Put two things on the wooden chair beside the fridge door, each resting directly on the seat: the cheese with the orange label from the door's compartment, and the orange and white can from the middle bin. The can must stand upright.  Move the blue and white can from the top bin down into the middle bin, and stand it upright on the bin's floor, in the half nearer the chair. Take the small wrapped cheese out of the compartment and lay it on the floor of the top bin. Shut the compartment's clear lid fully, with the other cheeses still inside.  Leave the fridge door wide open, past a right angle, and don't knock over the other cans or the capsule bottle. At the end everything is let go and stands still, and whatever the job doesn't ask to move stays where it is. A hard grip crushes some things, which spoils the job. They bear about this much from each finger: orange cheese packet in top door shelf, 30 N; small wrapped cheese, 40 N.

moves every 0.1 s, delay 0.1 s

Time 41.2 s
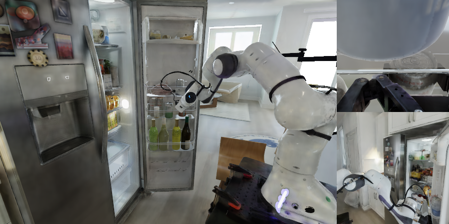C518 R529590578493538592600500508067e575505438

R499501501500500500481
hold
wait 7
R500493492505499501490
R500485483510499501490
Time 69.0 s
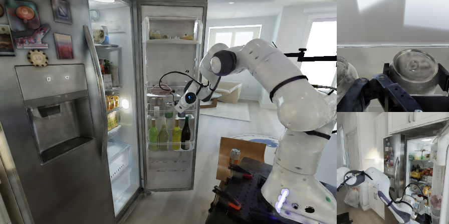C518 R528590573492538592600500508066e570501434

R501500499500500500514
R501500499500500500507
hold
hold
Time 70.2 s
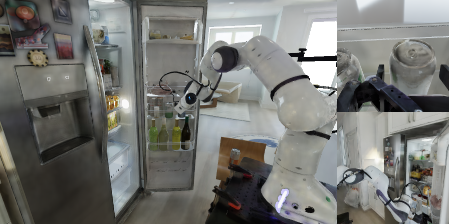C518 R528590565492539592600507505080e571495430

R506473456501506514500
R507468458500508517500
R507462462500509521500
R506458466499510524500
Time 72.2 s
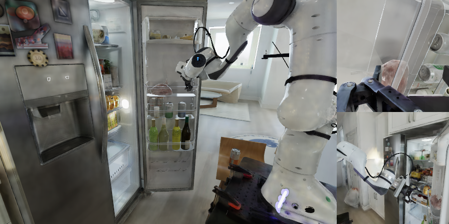C518 R526538537488543589527588461088e592461400

R502463485496511525500
R501463486496512525500
R500462488495512526500
R498461489495512527500
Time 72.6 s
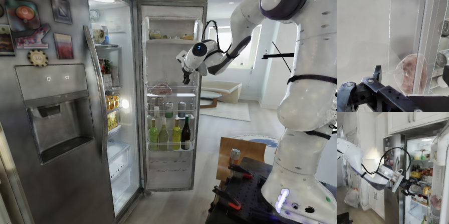C518 R524527535487543589504590457088e595458396

R497459491495512527500
R496458494495512527500
R493456497495512527500
R491455500495512527500
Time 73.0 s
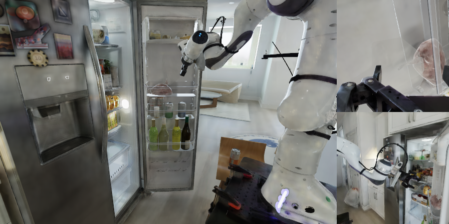C518 R522513533485545588472584453088e598457391

R489454503495512527500
R487454505495512526500
R486455507495512526500
R485455508495512525500
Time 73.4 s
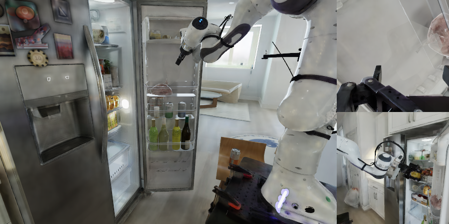C518 R518500534482545588449572453088e598456390

R485456509495513525500
R484456510495513525500
R483457512494513525500
R481458513494513525500
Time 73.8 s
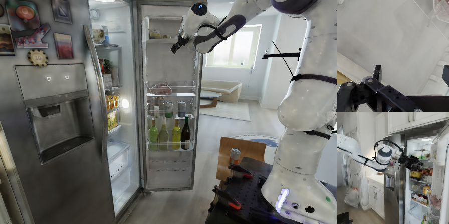C518 R514485536479543588428554456088e597456390

R480459514493513524500
R479460515493513525500
R479459515493513525500
R479459516494513525500
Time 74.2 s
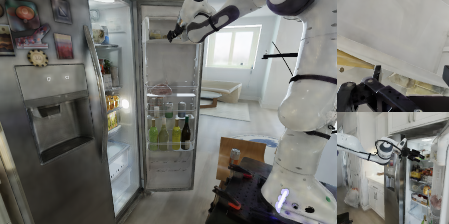C518 R509470538477543588413532462088e595457392

R479459516494513525500
R478459516493513525500
R482473513494510518500
R487486510496507510500
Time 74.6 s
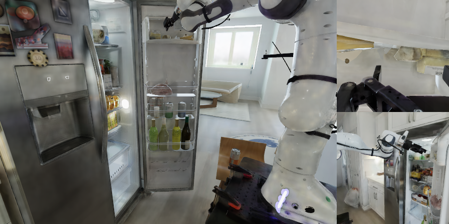C518 R504455541476541588404505472088e591459396

R491499508497504505500
R494505506497503502500
R496506504497503501500
R498505502497502501500
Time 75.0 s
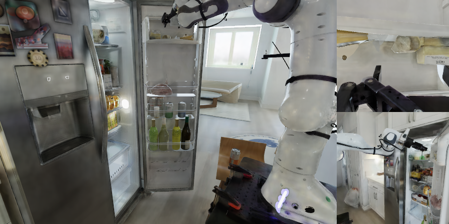C518 R502453543476541588404501474088e589461398

R498504501
R499502500
hold
hold
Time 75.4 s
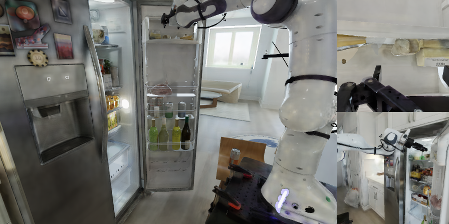C518 R501454543477543588403500475088e588461399

hold
hold
hold
hold
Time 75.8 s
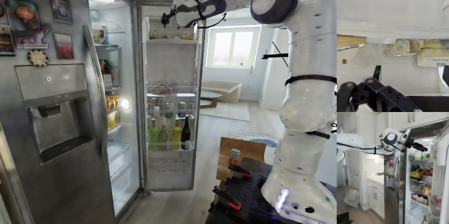C518 R502454543477543588403500475088e587462400

hold
R497507513
R495513526
R493518539
R493515537
R492514540
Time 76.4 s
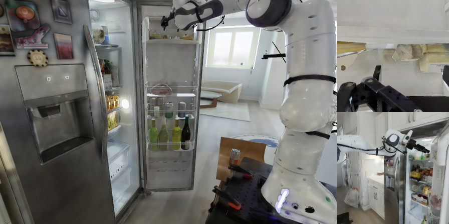C518 R500459549478544587403499476088e584465404

R492511541503499499500
R491509542503498499500
R491509542503498499500
R499505534503498499500
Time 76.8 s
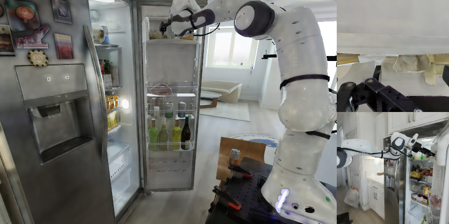C518 R498464559479544587403499476087e580471412

R506501525
R513497517
R516493512
R517493509
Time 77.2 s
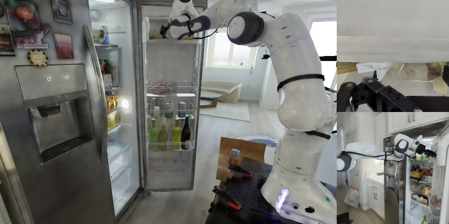C518 R500466564479544588403500477087e578475416

R518495507
R512496505
R506497502
R498499502
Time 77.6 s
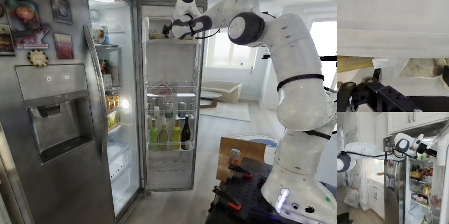C518 R503465566480543588403500478087e579475417

R494500504
R495500506
R497501509
R499501512
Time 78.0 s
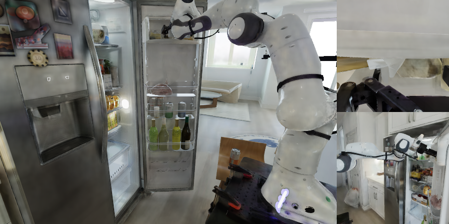C518 R501465566478543588403499476087e578476418

R500501513
R501501515
R501501515
R502500514
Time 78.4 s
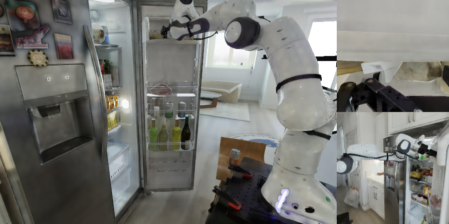C518 R500466568478543588403499476087e577479420

R503499511
R504498508
R505498506
R506498505
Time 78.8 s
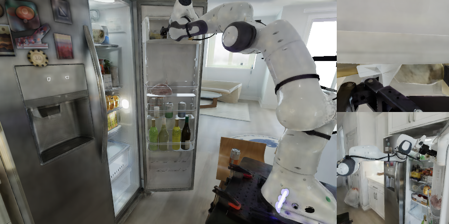C518 R499467570478542588403500476087e576481422

R506498505
R506499504
R503500503
hold
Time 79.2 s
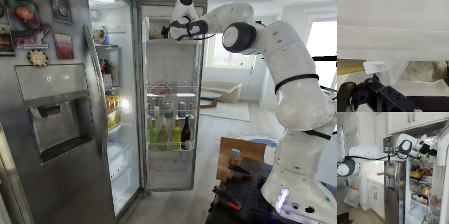C518 R500466571478542588403500475087e576482423

hold
hold
hold
hold
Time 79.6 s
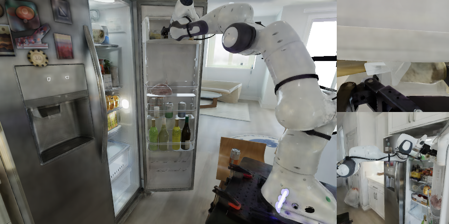C518 R500466571477542588403500475087e576482423

hold
R500500499500500500460
R500500499500500500460
R500500499500500500460
R500500500500500500460
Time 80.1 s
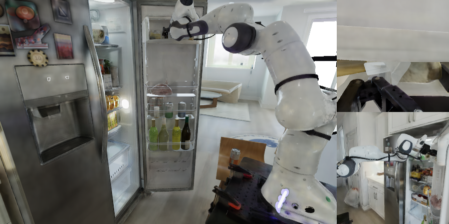C518 R500466571477542588403500475066e576482423

R500500500500500500460
R500500500500500500460
R500500500500500500460
R500500500500500500460
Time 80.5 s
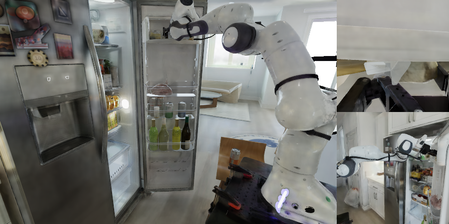C518 R500466571477542588403500475063e577482423

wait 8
R501489496502500501490
R502478492504500501490
R506473478505500501490
R509472465505501501490
R512478460503501501490
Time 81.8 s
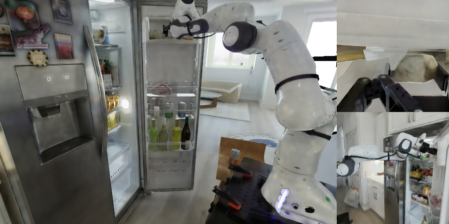C518 R500462570476539589403500474063e577480422

R515486452
R518492447
R520496443
R518500451
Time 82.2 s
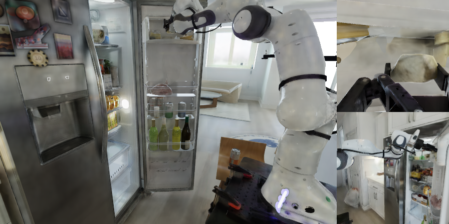C518 R502454558476537590403501474063e583469411

R519507450498501500490
R520514449497501500490
R518515454
R519527460495501500490
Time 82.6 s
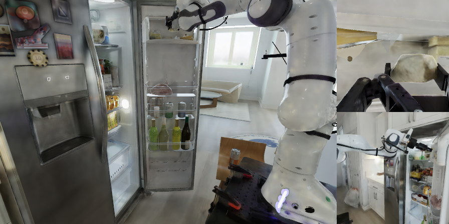C518 R506455548478540589403501475063e588462401

R520537468493501500490
R520544474492501499490
R519549478491501499490
R518550480490501500490
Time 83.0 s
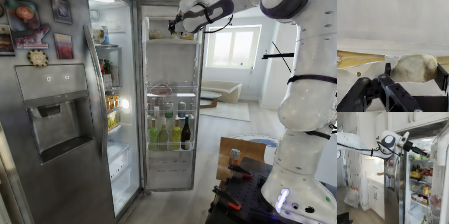C518 R511466541480547586403502476062e593458394

R518550482490501500490
R515538484492501500490
R515537485492500499490
R516538485492500499490
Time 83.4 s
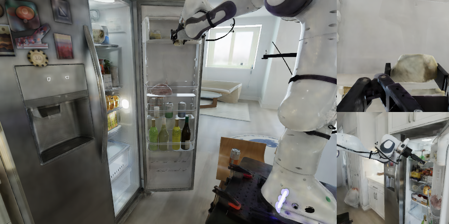C518 R515479539481555581403500478062e595457392

R518543485491500498490
R516535486493500498490
R516536488492501498490
R516538490491501498490
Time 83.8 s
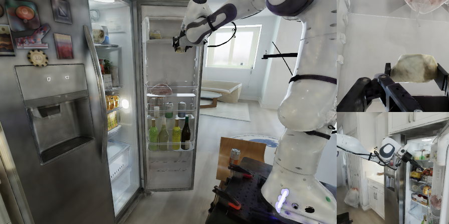C518 R518490538483561577402500478062e596457392

R517543491490501498490
R514533492493501499490
R514534497493501499490
R513537501493502499490
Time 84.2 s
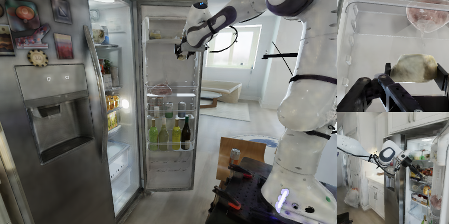C518 R522502537485569571402499480062e596457393

R514543504492502498490
R511536505493501498490
R511537508493502498490
R511537511493502499490
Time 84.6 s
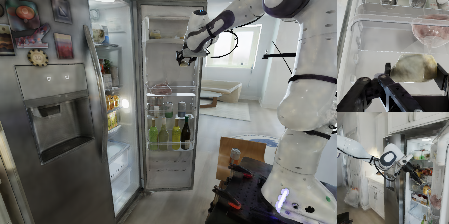C518 R526513538488574566402500482062e595458395

R512541514492503499490
R509532513494503499490
R508531519494503498490
R507530524493503498490
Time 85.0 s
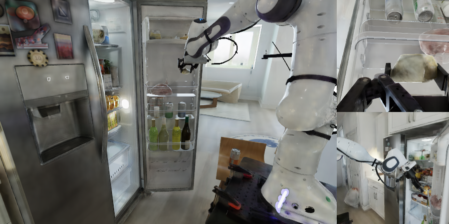C518 R529524541490579560401499484062e593460399

R506529528493502499490
R504524538494502499490
R501518546495501499490
R497511544496501499490
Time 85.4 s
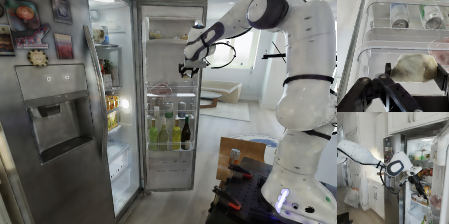C518 R532534549493584554401500487062e589466408

R494508547496500499490
R493506550496500500490
R493504549496500500490
R494511550496500500490
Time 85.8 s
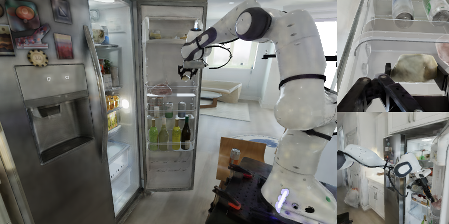C518 R531536558494586550401500487062e585473417

R494519549496500500490
R494531541497500500490
R495541533497501500490
R497534523
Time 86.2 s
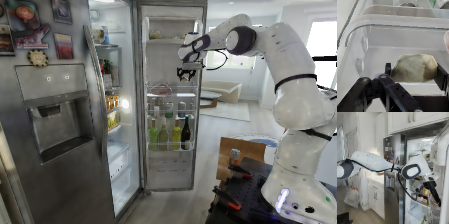C518 R530544570495589546401501487062e582486429

R498532518
R499528514499501501490
R500525512
R500518510
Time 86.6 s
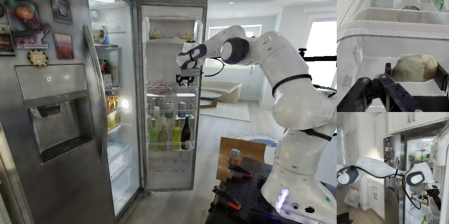C518 R529554573496590544401502487062e580493433

R500515509500501502490
R500512508
R500511508
R500509508
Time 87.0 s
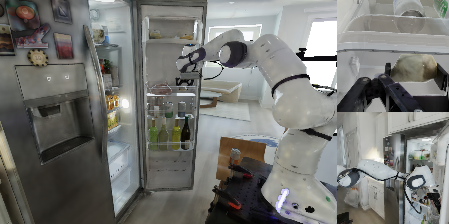C518 R529560573496591542401502487062e580496435

R500508508
R500508507
R500508507
R500508506e498505502
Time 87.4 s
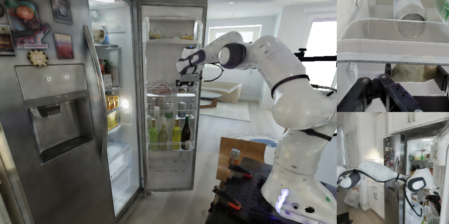C518 R529563574496591542401501487062e580497436

R500507506e498504501
R501504505
R501501505
R501499504
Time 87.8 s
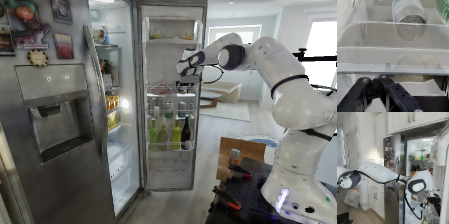C518 R529566574494591542401500487062e579498436

R501498504
R501498504
R501498504
R501499503
